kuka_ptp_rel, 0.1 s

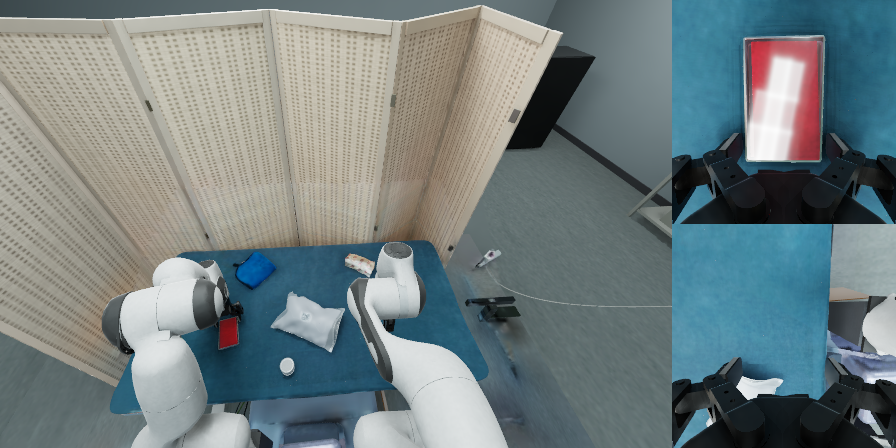R joints 1 -39 1 -154 0 111 45, 323 -241 297, -4 -2 -100, -100 -4 4, 85. L joints 3 23 11 -133 -7 143 140, 441 371 11, -22 -5 -97, -26 97 0, 85. Camera -83 -70 1144, 70 -2 -71, -2 -100 1

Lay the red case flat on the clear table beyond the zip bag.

L: PTP_REL {A1 0.00, A2 0.10, A3 -0.02, A4 0.00, A5 -0.02, A6 0.23, A7 0.01}
L: GRIP(80.6)
